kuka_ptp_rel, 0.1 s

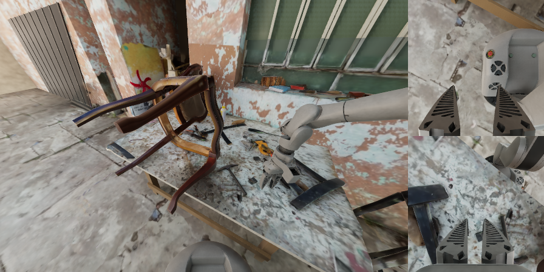R joints 63 -57 -142 -97 -40 52 29, 426 -302 61, -4 6 -100, -14 99 6, 46. L joints 111 8 -11 -115 -4 49 -11, -2 331 -242, 9 0 -100, 0 -100 0, 119. Base. Camera 53 25 653, 81 0 -58, -1 -100 0

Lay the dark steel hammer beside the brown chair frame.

R: GRIP(47.6)
SET_base({forward 3.1, left 1.1, turn_left 0.60})
